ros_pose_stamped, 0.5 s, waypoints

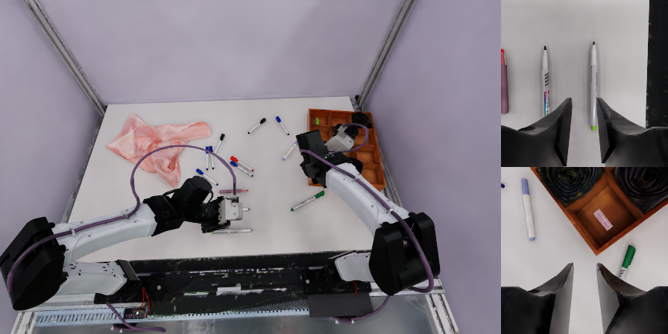R 330 -272 133, 60 -38 -70, -69 -69 -23, 26. L 174 19 83, 10 -72 -69, -99 -2 -12, 26. Camera -126 -48 864, 54 -2 -84, -4 -100 0
right_pose: {position: {x: 0.3298, y: -0.2724, z: 0.1331}, orientation: {x: 0.834, y: -0.393, z: 0.384, w: 0.046}}
right_gripper: {position: 0.0257}
left_pose: {position: {x: 0.1736, y: 0.0185, z: 0.0833}, orientation: {x: 0.641, y: -0.659, z: 0.317, w: 0.232}}
left_gripper: {position: 0.0264}

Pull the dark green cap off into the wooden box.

right_pose: {position: {x: 0.2728, y: -0.2762, z: 0.1029}, orientation: {x: 0.789, y: -0.483, z: 0.366, w: 0.104}}
right_gripper: {position: 0.0258}
left_gripper: {position: 0.0265}
